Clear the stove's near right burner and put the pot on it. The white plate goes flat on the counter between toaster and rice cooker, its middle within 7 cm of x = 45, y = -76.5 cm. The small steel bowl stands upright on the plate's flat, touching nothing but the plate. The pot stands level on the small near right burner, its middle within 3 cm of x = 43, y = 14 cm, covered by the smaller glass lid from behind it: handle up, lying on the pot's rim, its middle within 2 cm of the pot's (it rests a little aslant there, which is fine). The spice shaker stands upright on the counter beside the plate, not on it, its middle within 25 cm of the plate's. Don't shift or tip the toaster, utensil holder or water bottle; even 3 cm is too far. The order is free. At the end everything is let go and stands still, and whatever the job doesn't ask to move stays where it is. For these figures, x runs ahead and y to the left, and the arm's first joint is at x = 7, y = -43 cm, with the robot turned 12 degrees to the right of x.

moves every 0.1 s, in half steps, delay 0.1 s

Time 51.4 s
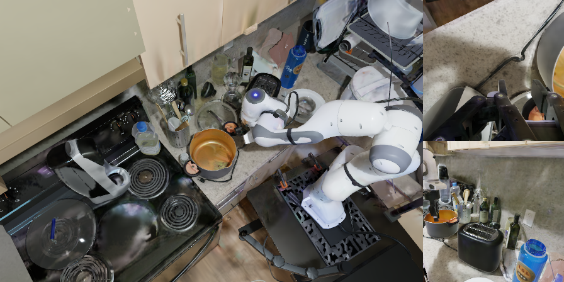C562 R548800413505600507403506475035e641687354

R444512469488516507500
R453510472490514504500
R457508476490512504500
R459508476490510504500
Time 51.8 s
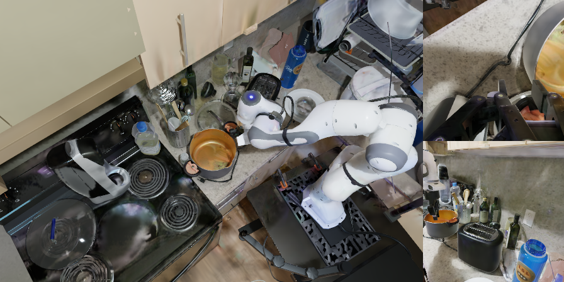C562 R543801410503600505402503482035e639687355

R461508476490510504500
R461508476490510504500
R461508476490508504500
R463508476490508502500
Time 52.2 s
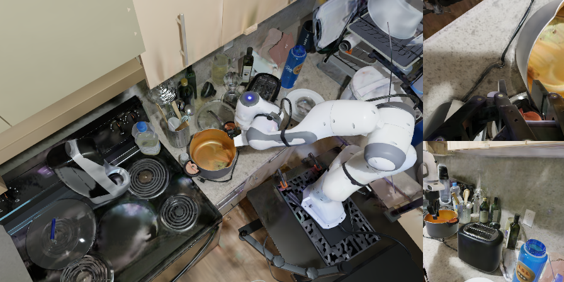C562 R541801409501600504401501486035e638687356

R469508479492506502500
R473506483492504502500
R475506485492502502500
R477504485492502500500
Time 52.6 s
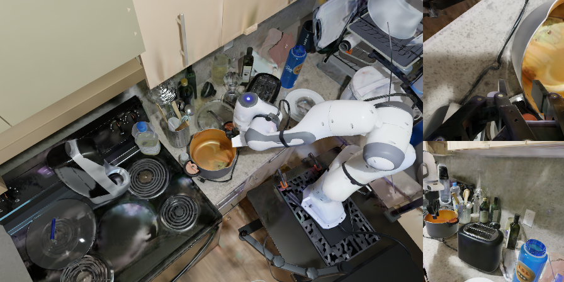C562 R539802408500600504401501488035e637687356

R479504485492502500500
R479504485492502500500
R483506489492500500500
R490504492
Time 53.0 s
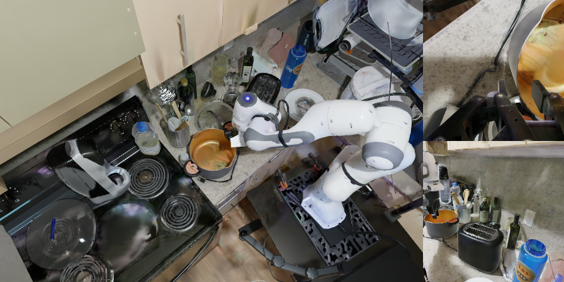C562 R537802406499600501401500489035e636687357

R496502496
hold
R504498500
R506496500
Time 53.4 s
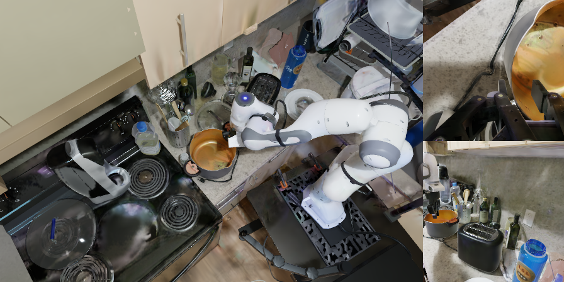C562 R536803406499600500401499489035e634687358

R508496500
R506496500
R506496500
R504496500
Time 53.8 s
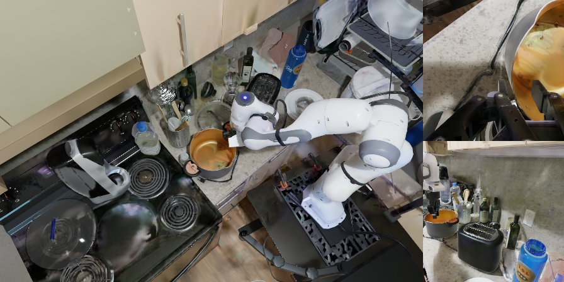C562 R536803406500600499401500489035e634687358

R504498500
hold
hold
hold
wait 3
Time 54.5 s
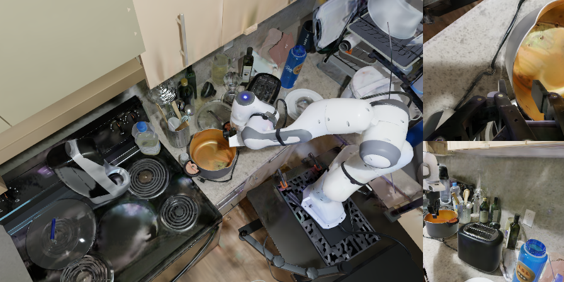C562 R536802406500600499401500488035e635687358

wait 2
R502528498
R502554498
R500578500502502500500
R492590502
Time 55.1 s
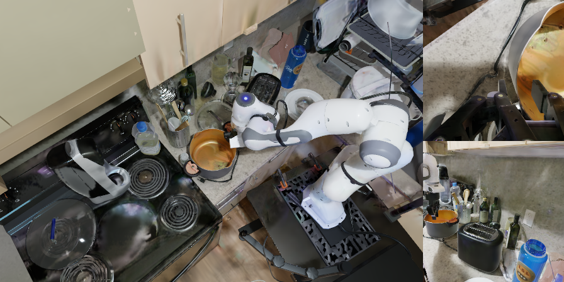C562 R538805406501600499401501488035e634687358

R488578505
R484570507
R482560509
R484552509
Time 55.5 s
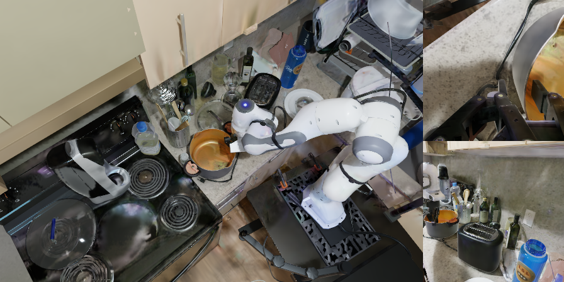C562 R539816405501600498401501488035e629688361

R484540509506502502500
R486536509506502502500
R486532509506502502500
R486532509506502502500
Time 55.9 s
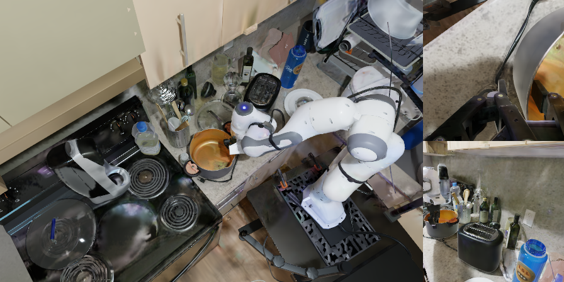C562 R538820405501600497401501489035e627688363

R486532509506502502500
R486528509506502502500
R486528509506502502500
R488528509506502504500
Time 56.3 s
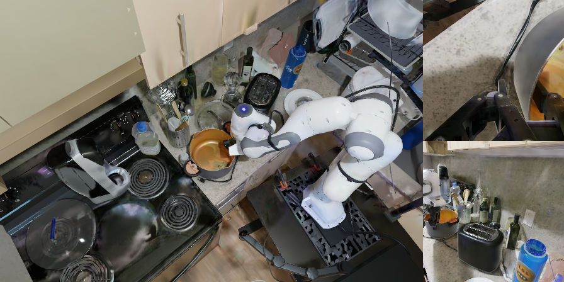C562 R538823405501600497401501489035e625689364

R488526509506502504500
R488522509506500502500
R488516509
R488514509
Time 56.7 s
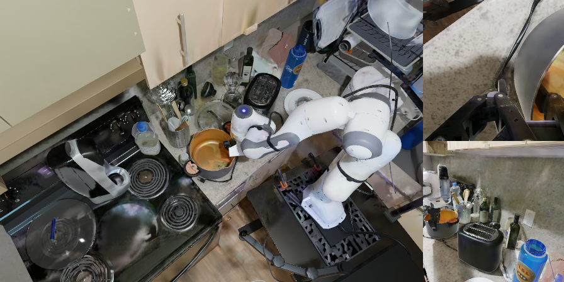C562 R538825405501600498401501489035e624689365

R486512509506502502500
R486512509506502502464
R488510507504502502464
R492508504502500502467
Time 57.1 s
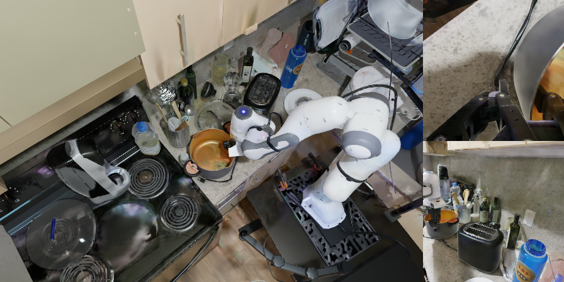C562 R538826406501600500401500489022e623689366

R494504502500500502478
R498500502500500500487
hold
hold
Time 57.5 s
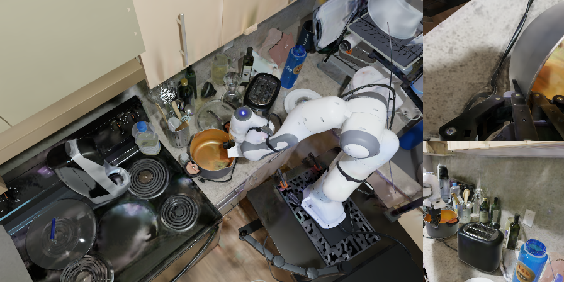C562 R537826406500600500401500489004e622689366

hold
hold
hold
hold
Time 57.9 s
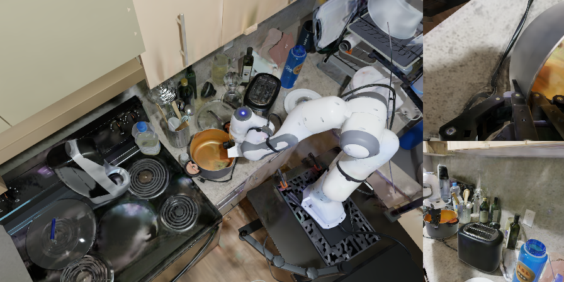C562 R537826406500600500401500489004e622689366

hold
hold
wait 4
R511472487
R523446475
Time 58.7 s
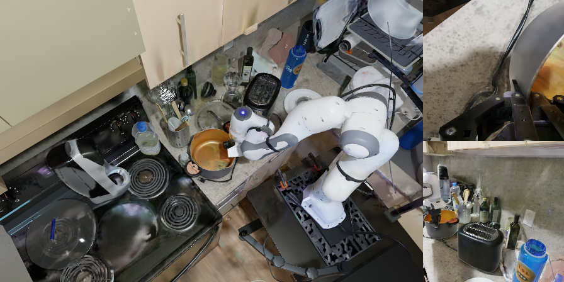C562 R537826406500600500401500489004e623689366

R521408445500492500496
R514372419500484504496
R489358392500472508496
R476376413503476514496
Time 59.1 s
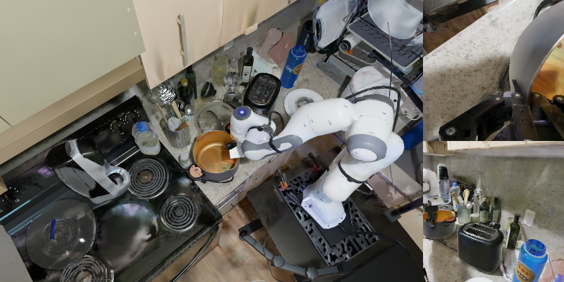C562 R541818399507600498402507484004e628688361

R457378408503470516496
R456394418501470516496
R452400420499470516496
R455418442499480516496
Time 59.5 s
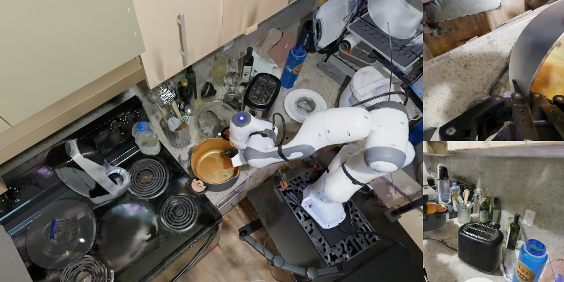C562 R538808387507600501405506470004e636687355

R462434464499488514496
R471446479497494514496
R473452487497496514496
R473454487497498514496
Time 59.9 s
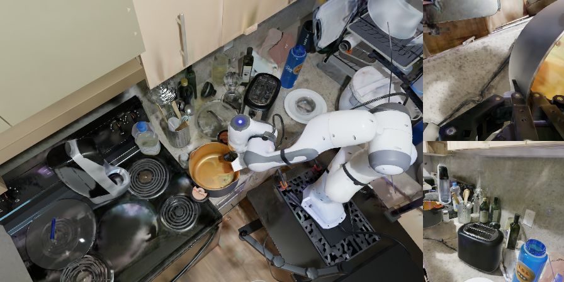C562 R537805384506600501406506466004e638687353

R473454487497498514496
R477458489499498514496
R486468491498498510496
R494482494
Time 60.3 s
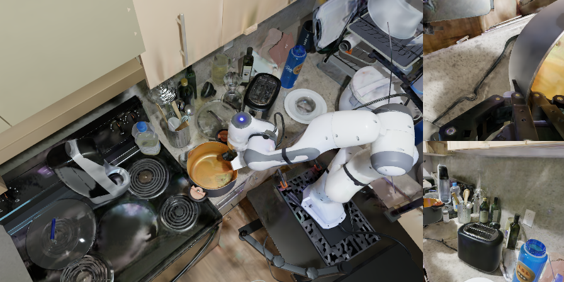C562 R534800383501600500406501465004e639687352

R500496498
R504506500
R504512502
R504512500
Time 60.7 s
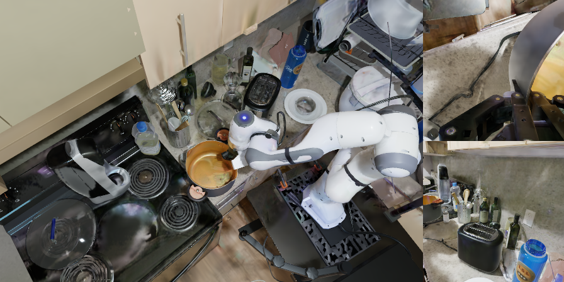C562 R534798383499600500407499465004e641687352

R502510500
R498506500
R496504500
R494502500
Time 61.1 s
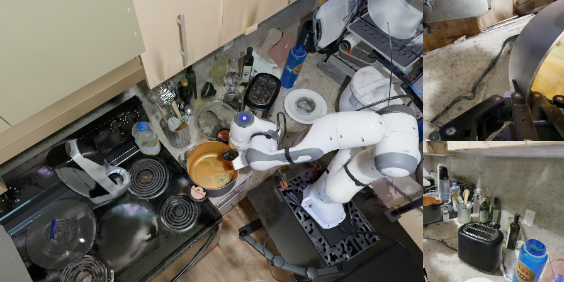C562 R535799382500600500406500465004e641687352

R494500500
R494500500
R494498500
R494498502
R469500489500490502496
R447502479500480502496
